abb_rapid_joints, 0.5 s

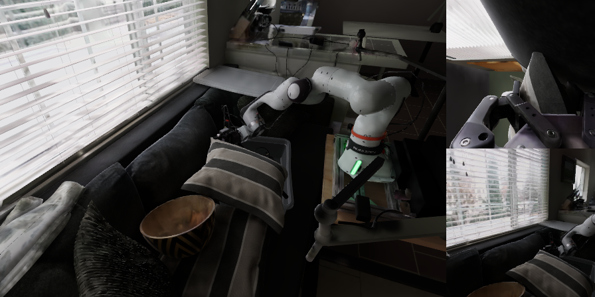R joints -38 93 17 -57 77 92 126, 687 -51 239, 48 87 13, -1 15 -99, 66. Camera 219 1042 1080, 29 -75 -59, -93 -36 0
MoveAbsJ [-38.1,93.2,17.0,-56.5,76.8,92.4,126.0], vmax, fine, tool0;
g_MoveTo 65.7;

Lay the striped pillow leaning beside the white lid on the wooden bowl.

MoveAbsJ [-37.2,92.2,15.9,-57.4,79.4,93.3,125.4], vmax, fine, tool0;
g_MoveTo 19.2;
